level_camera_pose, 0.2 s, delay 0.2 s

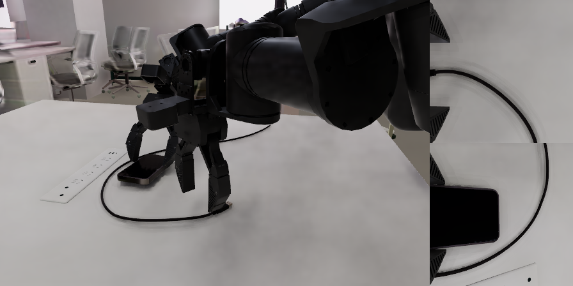R -160 345 737, -17 82 -55, -96 -1 28, 79. L -26 320 531, 0 100 1, -61 -1 80, 79. Camera 362, 0 37 93, 100 0 0
R460586434483582445404499528079 L494580383500600501439499580079

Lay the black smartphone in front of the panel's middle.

R460589434483583446404499528066
